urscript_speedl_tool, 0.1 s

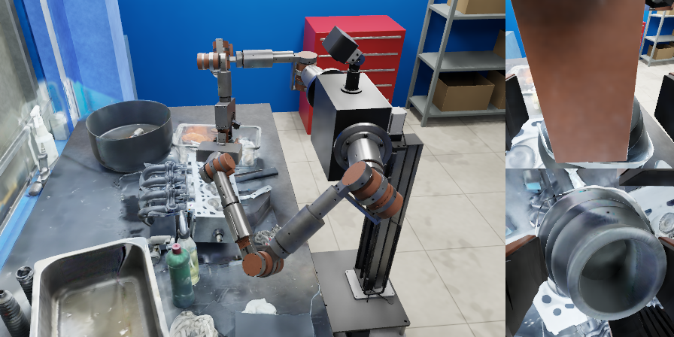R -95 806 1360, 2 97 -24, -16 -23 -96, 58. L -97 801 1339, 15 18 97, 99 -1 -15, 71. Camera 1107, 0 56 83, 100 0 0

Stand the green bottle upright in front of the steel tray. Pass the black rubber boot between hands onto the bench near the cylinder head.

speedl(in_tool([0.000, 0.000, 0.000, 0.00, 0.00, 0.00]), a=5) # right
rq_move(192) # right
speedl(in_tool([0.000, -0.003, 0.025, 0.00, 0.00, 0.00]), a=5) # left
rq_move(23) # left
